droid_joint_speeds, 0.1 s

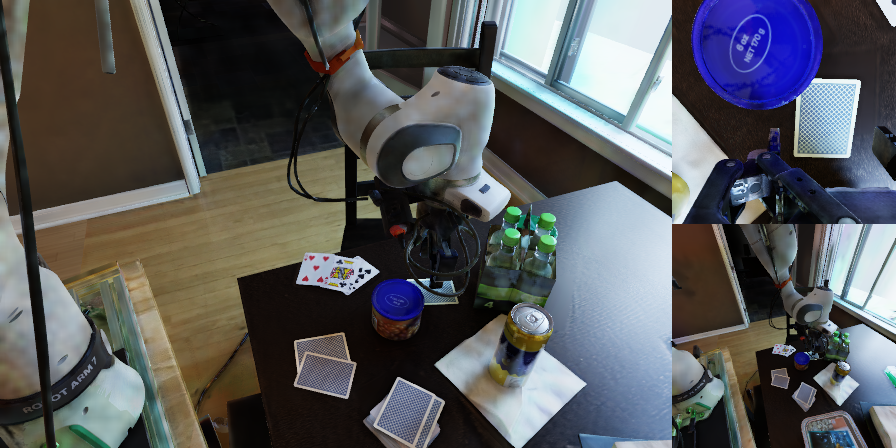R joints 3 28 -7 -126 6 154 21, 546 -44 76, -1 0 -100, 49 87 -1, 71. Camera 149 -400 623, 38 66 -65, 85 -53 -3

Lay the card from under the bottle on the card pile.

[0.02, 0.10, 0.01, 0.05, 0.03, 0.07, 0.07, 0.19]
